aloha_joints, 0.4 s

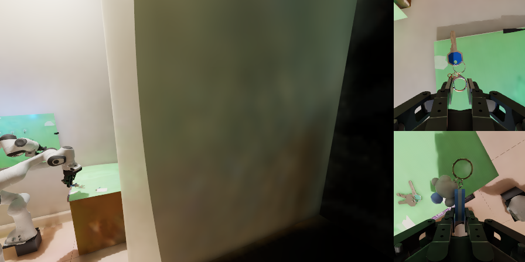R joints 33 -4 -11 -81 8 75 12, 444 -31 694, -11 12 -99, -54 -84 -4, 13. L joints 2 -48 -16 -107 55 69 72, 202 349 907, 10 88 -47, -99 15 7, 22. Camera 803 -1714 1476, 41 88 -24, 91 -42 0
[0.032, -0.843, -0.288, -1.865, 0.964, 1.202, 1.262, 0.26, 0.578, -0.064, -0.196, -1.420, 0.147, 1.303, 0.207, 0.16]

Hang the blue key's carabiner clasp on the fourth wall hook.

[0.038, -0.930, -0.271, -1.905, 1.113, 1.227, 1.358, 0.00, 0.636, 0.005, -0.122, -1.349, 0.060, 1.322, 0.256, 0.00]
